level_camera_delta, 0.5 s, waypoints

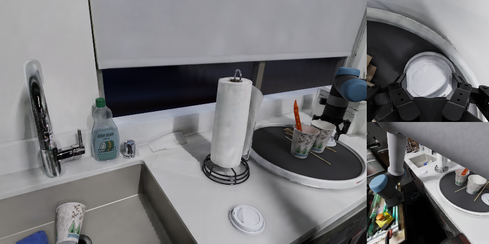R 649 433 859, 0 100 0, 94 0 -33, 68. Camera 472, 2 41 91, 100 -5 0

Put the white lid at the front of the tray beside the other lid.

R510440482499501500489
